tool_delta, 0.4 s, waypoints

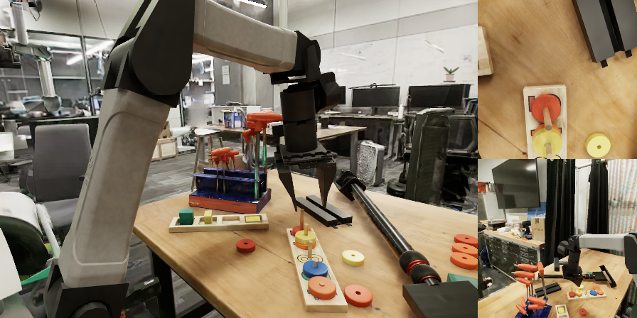R 120 186 460, 12 99 10, 99 -12 -6, 47. Camera 277, -1 22 98, 100 3 0

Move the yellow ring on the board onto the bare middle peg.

R489486553515486499501
